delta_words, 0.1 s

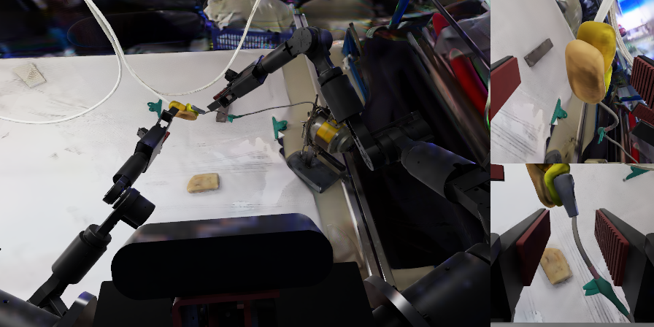R -102 661 783, -66 72 23, 34 1 94, 37. L -241 694 736, 17 28 94, 43 -88 18, 86. Camera 1054, -1 78 63, 100 1 0

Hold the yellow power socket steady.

R left 3 down 1 away 3 ccw 1 tipleft 1 open 1 L right 5 up 4 away 6 tipaway 1 tipleft 1
